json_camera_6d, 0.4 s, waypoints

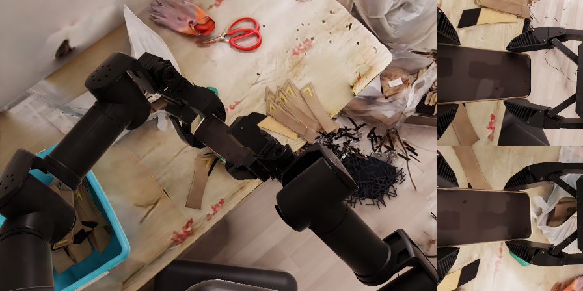R 50 15 955, -40 -11 91, 62 -77 18, 73. L -16 -31 971, 46 52 72, -59 79 -18, 75. Camera 1074, 0 -22 -97
{"right": {"position": [0.050, 0.015, 0.955], "rotation": [-0.679, -0.634, -0.370, 0.618, -0.766, 0.179], "gripper": 0.073}, "left": {"position": [-0.016, -0.031, 0.971], "rotation": [0.659, 0.341, -0.670, -0.592, 0.785, -0.183], "gripper": 0.075}}

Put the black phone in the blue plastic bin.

{"right": {"position": [0.050, 0.014, 0.955], "rotation": [-0.679, -0.635, -0.368, 0.617, -0.766, 0.183], "gripper": 0.094}, "left": {"position": [-0.016, -0.031, 0.972], "rotation": [0.660, 0.341, -0.670, -0.592, 0.785, -0.183], "gripper": 0.057}}
